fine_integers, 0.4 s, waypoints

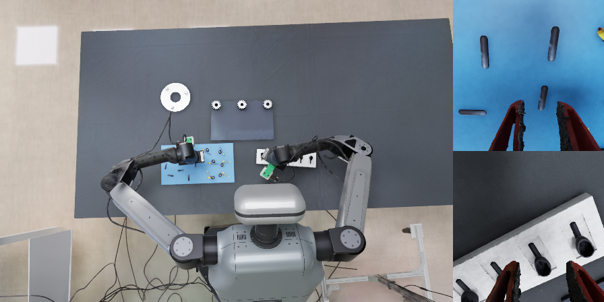R 310 -91 68, 2 6 -100, 57 82 6, 29. L 326 254 50, -1 -2 -100, 9 -100 2, 21. Camera 170 116 1482, 13 -1 -99, -4 -100 0
31012,-9081,6841,9324,29956,1037,2907,32560,25427,4989,31211,1440,-95,2136

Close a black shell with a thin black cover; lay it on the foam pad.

33605,-5925,6313,2085,31311,446,2776,35996,24784,4324,31344,1938,-44,2061
